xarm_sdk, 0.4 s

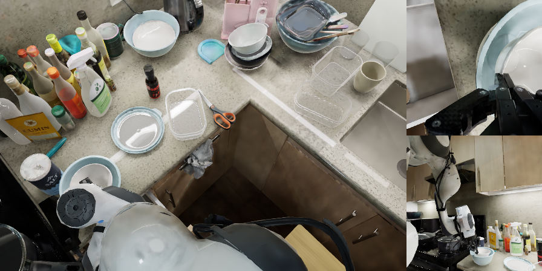R 574 70 101, 37 -7 -93, 91 -15 38, 4. Camera 173 30 1000, 34 -32 -88, -68 -73 0
arm.set_servo_cartesian([574.4, 69.9, 101.1, 157.8, 0.5, 80.6])
arm.set_gripper_position(36)

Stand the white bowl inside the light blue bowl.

arm.set_servo_cartesian([583.6, 71.6, 79.2, 157.4, 0.4, 80.1])
arm.set_gripper_position(2)
